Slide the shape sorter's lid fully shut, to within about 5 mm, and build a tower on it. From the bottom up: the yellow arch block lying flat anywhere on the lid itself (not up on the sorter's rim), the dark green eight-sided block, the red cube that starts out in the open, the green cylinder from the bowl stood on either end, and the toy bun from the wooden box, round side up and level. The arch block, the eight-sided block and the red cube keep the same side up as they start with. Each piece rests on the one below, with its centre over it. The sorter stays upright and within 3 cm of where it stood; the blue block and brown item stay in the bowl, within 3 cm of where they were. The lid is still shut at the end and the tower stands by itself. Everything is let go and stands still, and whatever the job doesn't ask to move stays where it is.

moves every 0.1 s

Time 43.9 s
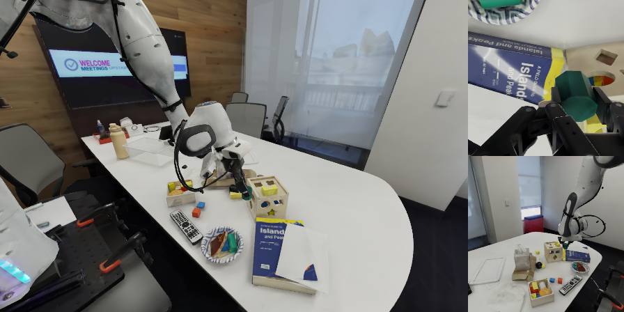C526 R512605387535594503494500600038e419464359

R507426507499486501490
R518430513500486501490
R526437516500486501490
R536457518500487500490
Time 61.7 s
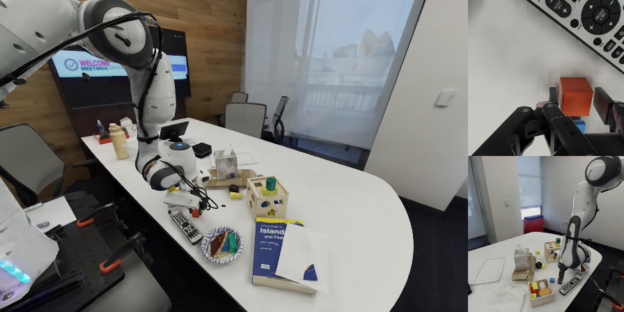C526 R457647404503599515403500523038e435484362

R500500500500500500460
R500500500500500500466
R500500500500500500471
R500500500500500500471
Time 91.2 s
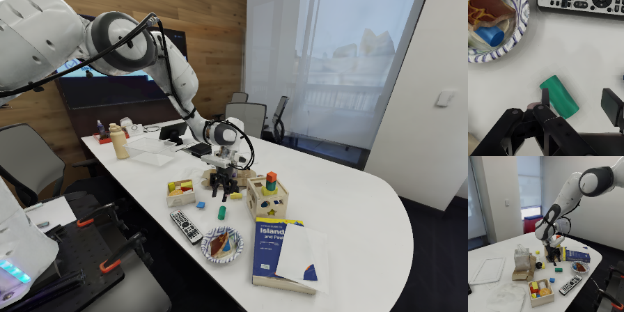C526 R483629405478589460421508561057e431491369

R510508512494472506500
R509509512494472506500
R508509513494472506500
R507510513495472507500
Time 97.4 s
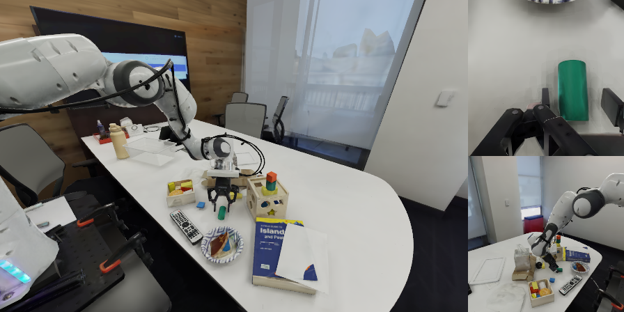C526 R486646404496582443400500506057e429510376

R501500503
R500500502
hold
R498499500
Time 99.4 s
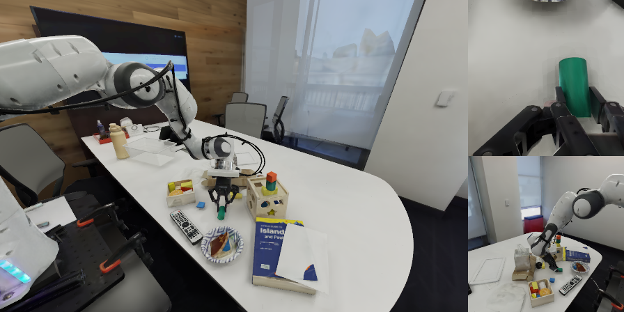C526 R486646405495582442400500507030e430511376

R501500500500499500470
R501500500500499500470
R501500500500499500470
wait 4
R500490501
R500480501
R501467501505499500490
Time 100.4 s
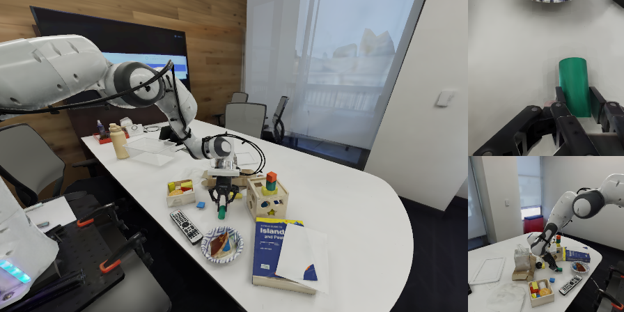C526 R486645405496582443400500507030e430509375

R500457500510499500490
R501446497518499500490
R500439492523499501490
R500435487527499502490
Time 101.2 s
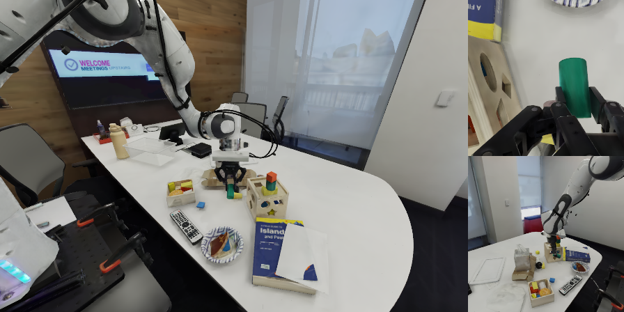C526 R497617408500599483400501505030e432474357

R507441486530499501490
R512443486529499501490
R516445486529499500490
R520447487528499499490
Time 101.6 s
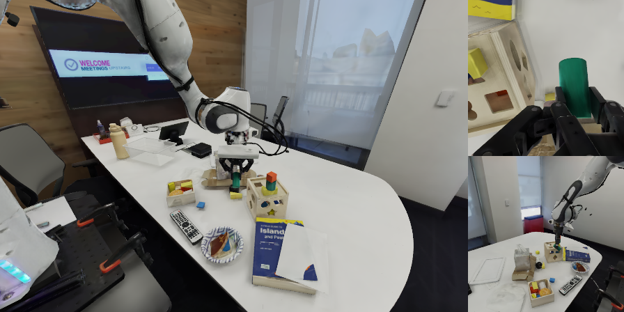C526 R503601406499599512400498505030e434463341

R524449487528498499490
R527451487528498498490
R530453488528499498490
R533456488528499498490
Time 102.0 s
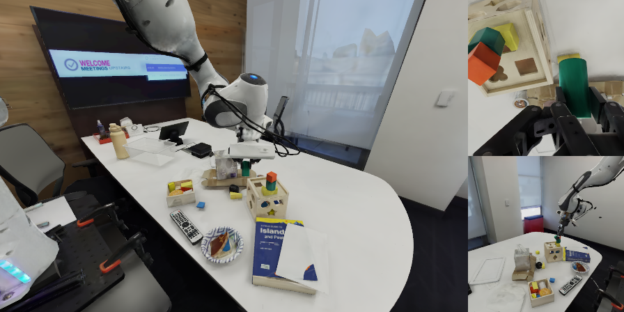C526 R513587404499592540400498503030e436459325

R535459489528499497490
R539463491528499498490
R542467493529499499490
R546475496529499499490
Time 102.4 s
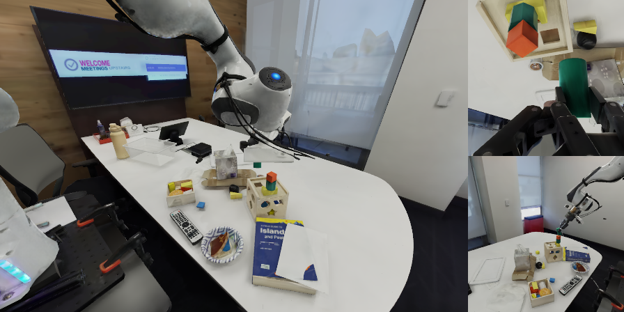C526 R523575400501578562400499502030e440461311

R547482498528499499490
R537490500521499499490
R529501503518499500490
R523509505517499500490
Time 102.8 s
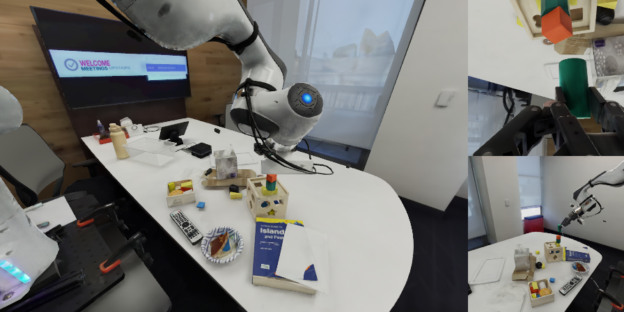C526 R533573398501565576400500501030e446469301

R515514506514500500490
R511516505510500500490
R507512503507500500490
R505509503505500499490
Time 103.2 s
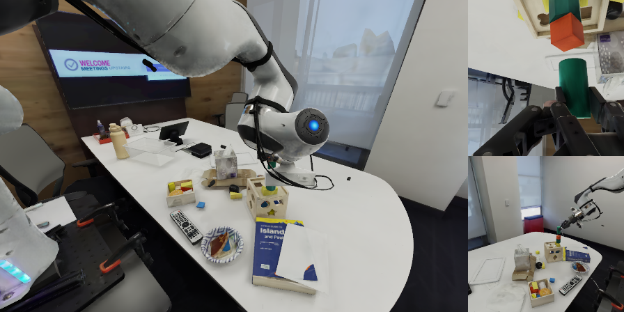C526 R536578400500559580400499500030e450476298

R504506502504501499490
R504507501503501499490
R504507500
R504509499
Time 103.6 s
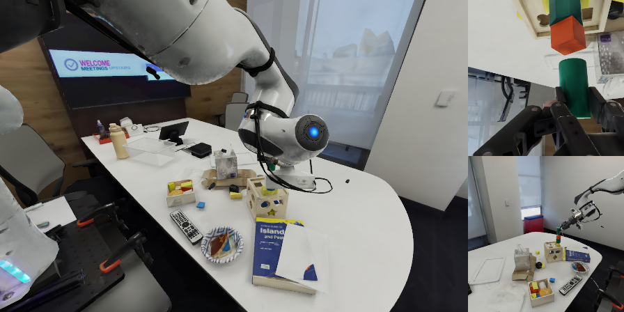C526 R536580400499558581400499500030e451478298

R504510499
R504510498
R505508498
R505506498
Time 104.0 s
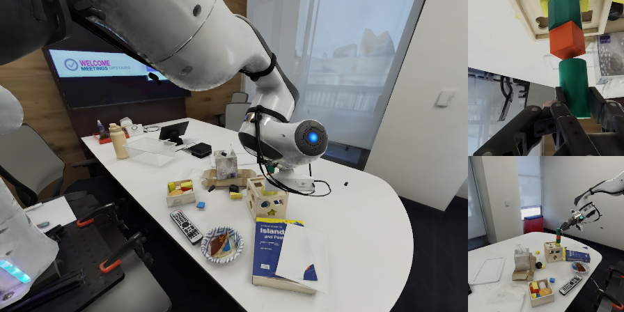C526 R535581400499558582400499500030e452479298

R505504498
R505503497
R505503497
R505503497
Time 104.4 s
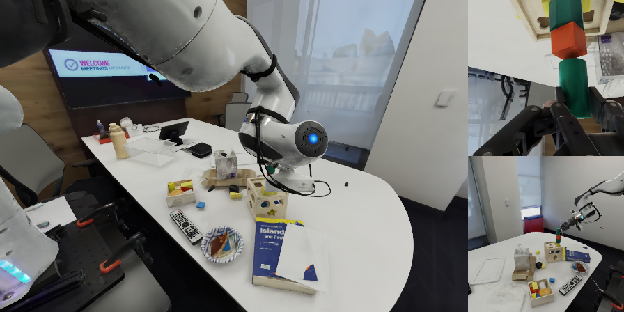C526 R536581400500557582400499500030e452480298

R504503498
R503503498
R501503499
R501502500
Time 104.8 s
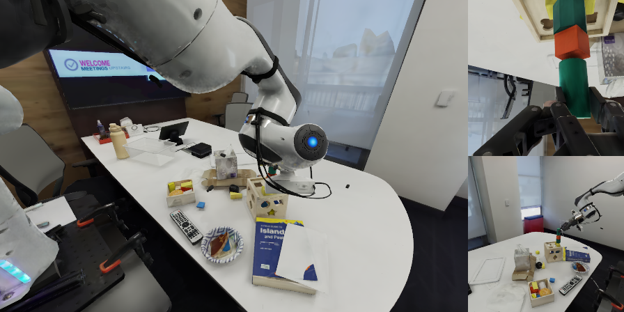C526 R537582400501557582400500501030e452480298

hold
hold
hold
hold
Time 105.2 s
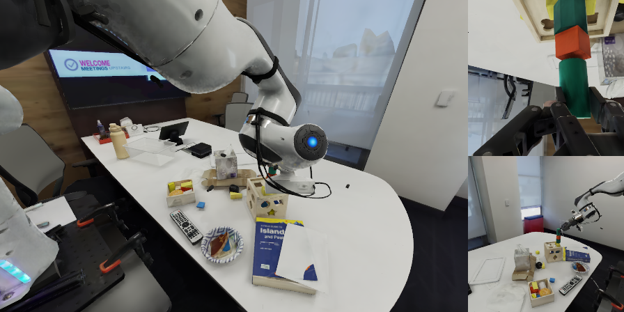C526 R537582400501557582400500501030e452480298

hold
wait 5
R499501500
R499502499
R499502499500500501531
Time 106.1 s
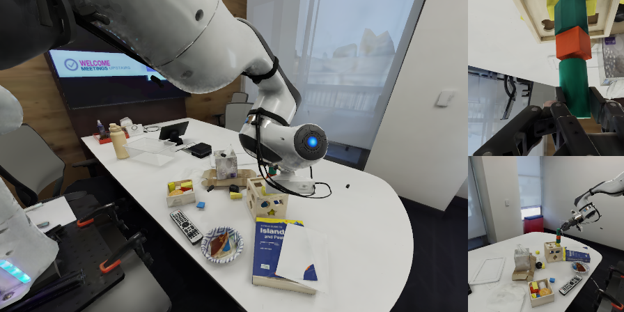C526 R537583400501557582400500501030e452480298

R499502500500500500531
R499502500500500500531
R499501501500500500524
R499501501500500500515
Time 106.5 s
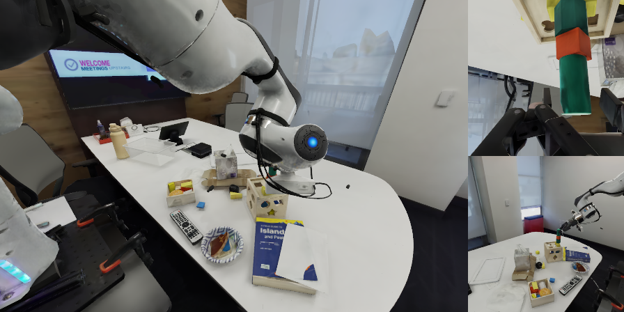C526 R537583400501557582400500501058e452480298

R499501501500500500507
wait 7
R499492494
R499485487
R499476480500500500516
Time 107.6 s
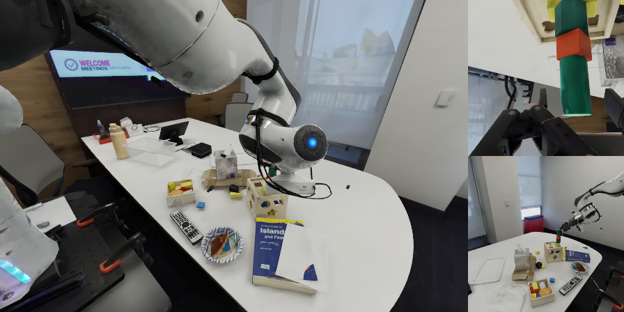C526 R538583399502557582400501502063e452479298

R498468474500499500516
R488463475498500502513
R478461478496500503500
R461467488493502504500
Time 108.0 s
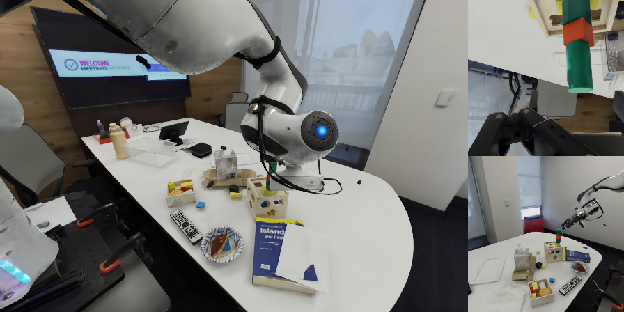C526 R539574394504557582400502503078e448474296

R448473497490503505500
R450482499490503505500
R447491501488504505500
R447497502488504505500
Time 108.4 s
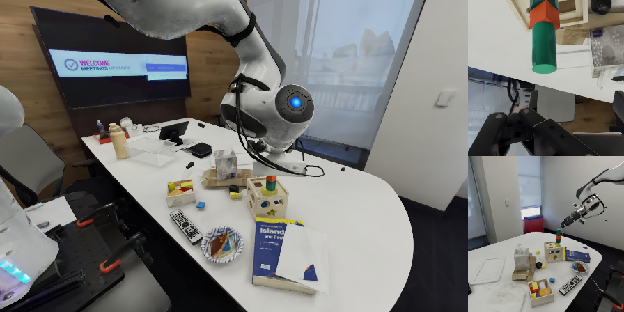C526 R527569396504563578400499505078e441463299

R445500504487505505500
R456500502489504504500
R456501504489505503500
R456501505489505503500
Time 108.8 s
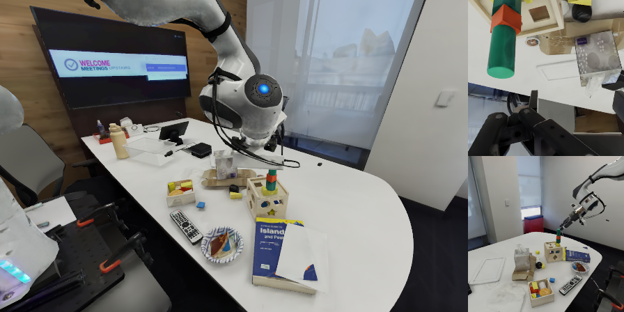C526 R516571400504569572400497509078e435456304

R452503508488506503500
R461501505490505503500
R460502506489505502500
R459503507489505502500
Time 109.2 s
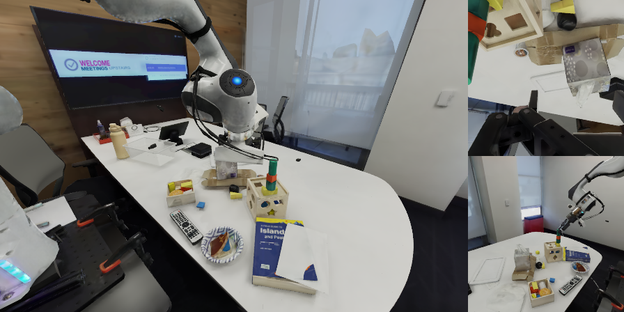C526 R505573404505575566401495513078e430452310

R454506509489506503500
R462503506491505502500
R462504507491505502500
R461505508490505502500
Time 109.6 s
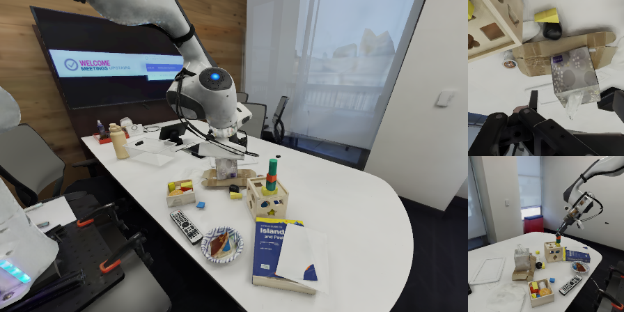C526 R494576409506580560402494517078e427449315

R457508510489506503500
R466505507491505502500
R465506507490504502500
R466508506490504502500
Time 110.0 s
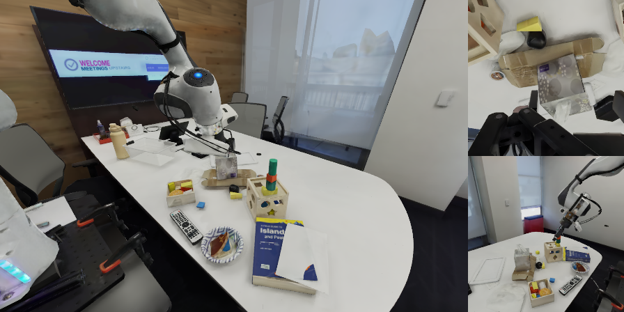C526 R483579414506584553403493521078e423448322

R462511508489505502500
R469508505491504501500
R467509507490504501500
R466510507490505501500
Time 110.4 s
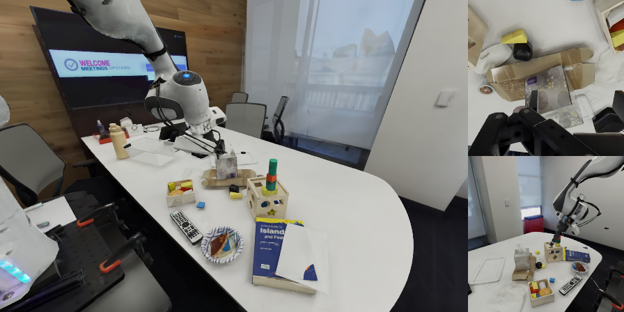C526 R474584418506589546403493525078e420448329

R462513509489505502500
R469509507492504501500
R468510508492504501500
R468513507491505501500
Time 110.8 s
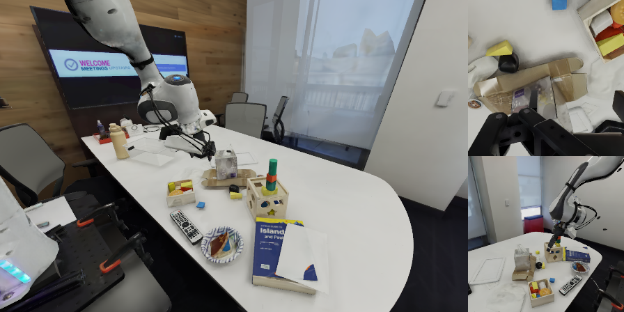C526 R464589422506592538405494529078e416448337

R464517508490505502500
R470513506492504502500
R468515508492504502500
R468520508491505503500
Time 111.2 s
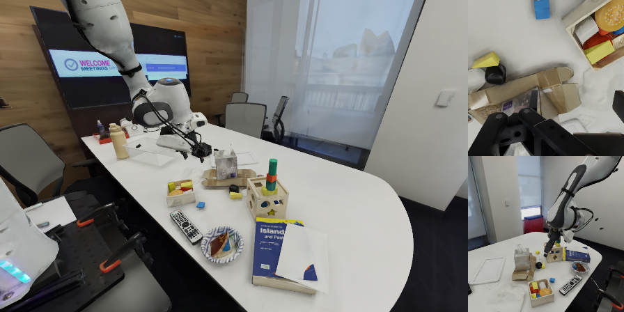C526 R456593426506595531406495533078e410449345

R465526508489505503500
R470524506491504503500
R470527509491504504500
R472531510491504504500
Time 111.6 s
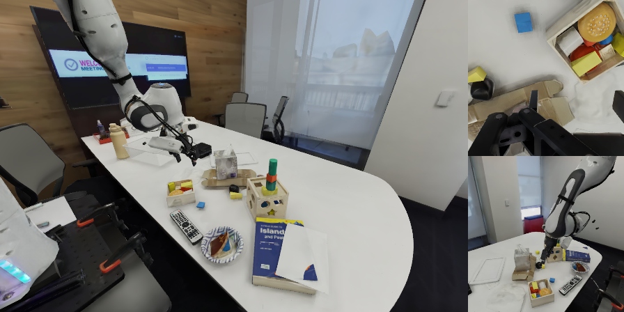C526 R446599429506597524407497537078e405451353

R471535512489505504500
R478530509491504504500
R478534509490504504500
R479538508490504504500
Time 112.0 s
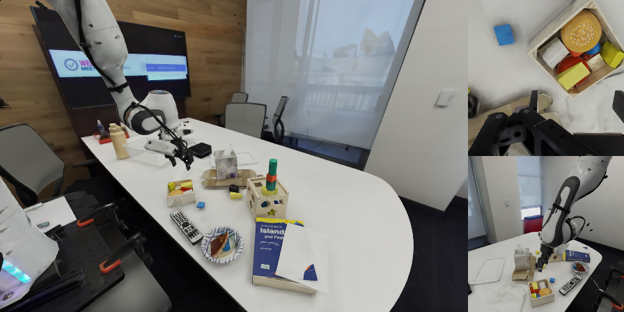C526 R438606432504598517409497541078e401455361

R478543508488505504500
R483536506490504503500
R486539504490504503500
R490539502490504503500
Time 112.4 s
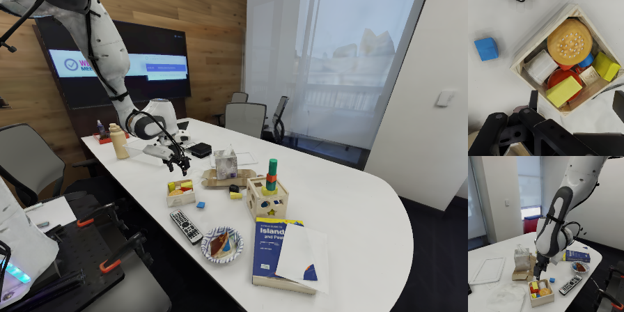C526 R433616434503599510411498545078e398461368

R492538500490504503500
R494536499491503502500
R496527499492502502500
R496524497494502502500
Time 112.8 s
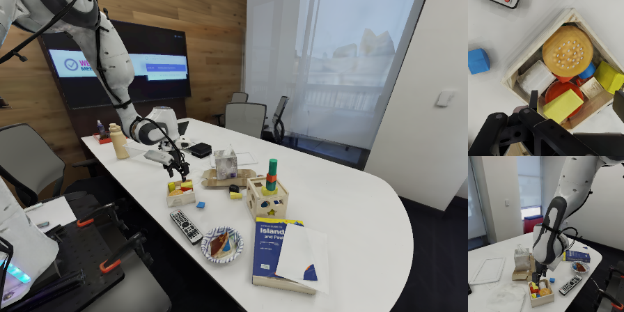C526 R431624435502600505412499547078e397467374

R497521496495502502500
R498519495495501502500
R497518495495501502500
R497517496496501502500
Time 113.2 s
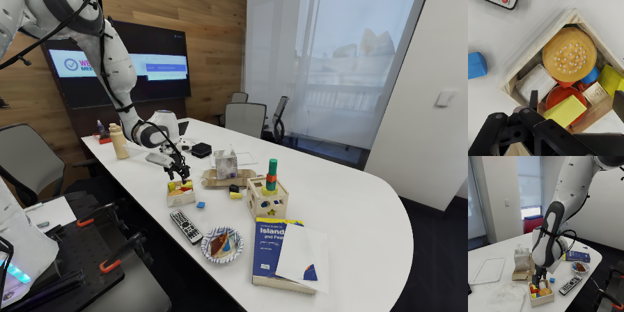C526 R431627435501600503412500547078e398470376

R496516496496501502500
R496516495496501502500
R496516495497501502500
R496513496497501502500
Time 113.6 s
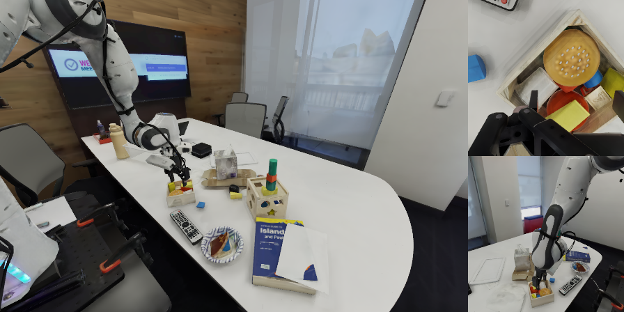C526 R431630434501600502412500547078e398472377

R496511496497501501500
R496508497498501501500
R496507497498501501500
R496507497498501501500
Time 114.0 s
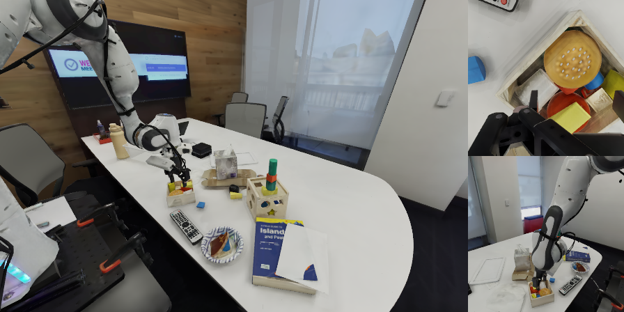C526 R431631434501600502412500547078e398473378

R496507497498501501500
R496506498
R497505498
R498502499
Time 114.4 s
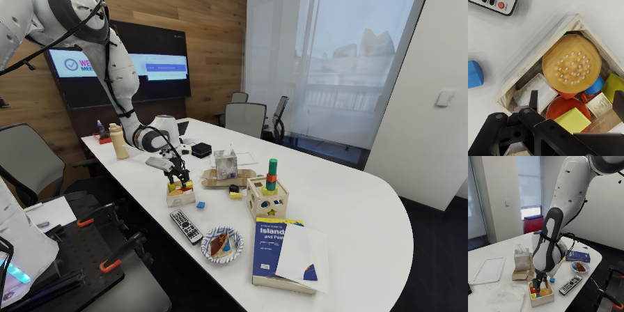C526 R430632434501600500412501548078e398474378

hold
hold
hold
hold
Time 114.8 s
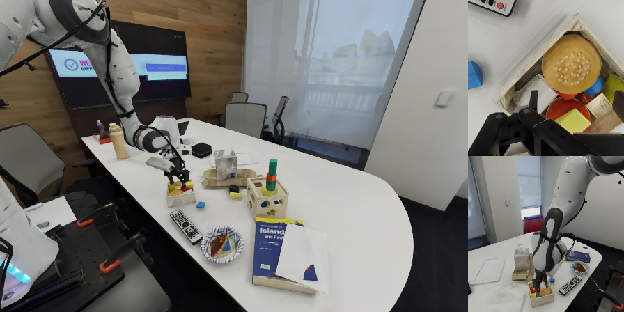C526 R430633434501600500412501548078e399474378

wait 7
R499503499
R499508499500499500500
R497513498
R497517496500498500500
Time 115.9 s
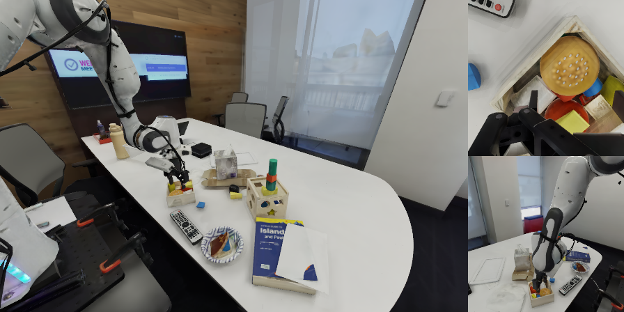C526 R429633434500600500412500548078e399474378

R498521494
R499522494
R502518497
R503517499
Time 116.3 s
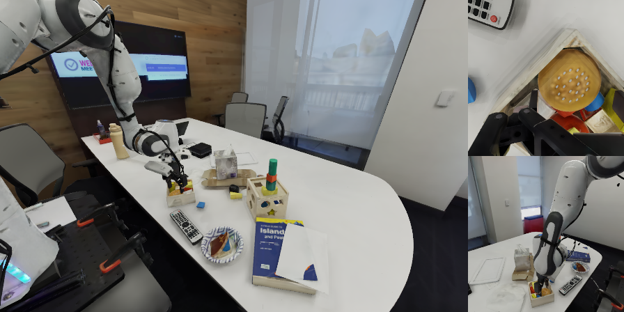C526 R428637431499600498412500548078e400477379

R503516500
R504516501
R503517501
R502518500
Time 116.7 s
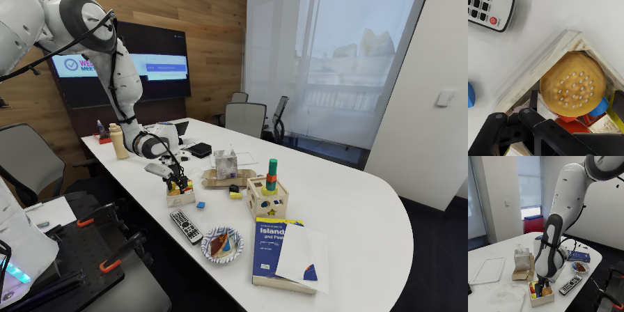C526 R428640431499600498412500548078e401478380

R502518500
R502516501
R502513501
R502510501
